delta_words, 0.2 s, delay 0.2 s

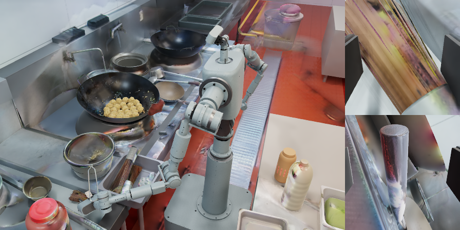R 250 1265 2012, -97 -9 -22, -1 -91 42, 71. L -477 1325 1125, -55 51 66, 77 -2 64, 58. Camera 1381, 0 56 83, 100 0 0

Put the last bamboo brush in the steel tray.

R tipaway 0 close 1 L close 13
